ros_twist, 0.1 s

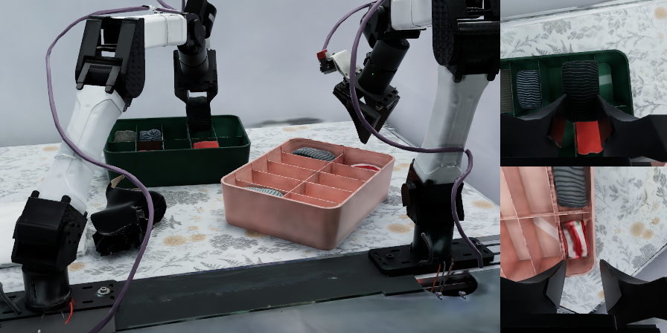R 281 -303 139, 42 19 -89, 65 -75 14, 49. L 541 -3 151, 76 -16 -63, -18 -98 4, 39. Camera -862 207 539, 91 -21 -36, -23 -97 0

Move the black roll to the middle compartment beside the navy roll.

right_twist: {linear: {x: 0.013, y: 0.003, z: -0.038}, angular: {x: 0.00, y: 0.12, z: 0.03}}
right_gripper: {position: 0.043}
left_twist: {linear: {x: -0.001, y: 0.081, z: -0.011}, angular: {x: 0.06, y: 0.21, z: 0.02}}
left_gripper: {position: 0.037}
